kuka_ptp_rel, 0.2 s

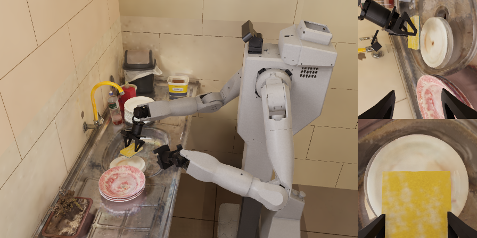R joints -38 -4 35 63 18 -51 55, 707 92 48, 20 49 -85, 87 -49 -8, 65. L joints -11 34 7 -117 -46 -29 47, 527 273 166, 66 -55 -50, -39 32 -86, 54. Torso joints -161. Base. Head 0 44. Camera 232 1597 1315, 11 -82 -56, -99 -14 0

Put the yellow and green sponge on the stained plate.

R: PTP_REL {A1 -1.60, A2 4.03, A3 -1.54, A4 -5.90, A5 1.20, A6 2.04, A7 -1.80}
R: GRIP(24.2)
L: GRIP(55.4)
